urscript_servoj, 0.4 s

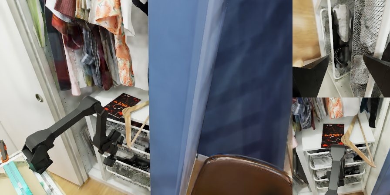R joints -16 172 67 46 -8 -103, 386 -88 -293, 52 0 -86, 86 -1 52, 71. Camera -246 -594 674, 74 35 -57, 41 -91 -2
servoj([-0.2806, 3.0072, 1.1693, 0.7945, -0.1424, -1.8055])
rq_move(45)

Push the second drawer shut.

servoj([-0.2589, 2.8593, 0.8346, 1.0550, -0.1504, -1.7850])
rq_move(1)
